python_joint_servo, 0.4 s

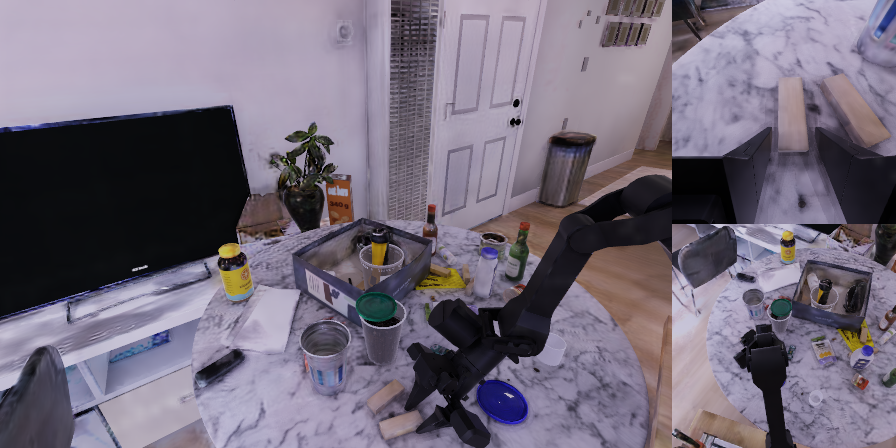R joints 28 128 51 27 -22 -24, 359 265 15, 35 61 -71, 87 -49 0, 40. Camera 171 609 582, 66 -62 -43, -70 -71 -5
arm.servo_j([0.488, 2.229, 0.889, 0.468, -0.389, -0.427])
arm.gripper.move(0.040)

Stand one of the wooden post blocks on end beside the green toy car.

arm.servo_j([0.488, 2.231, 0.890, 0.469, -0.389, -0.427])
arm.gripper.move(0.017)
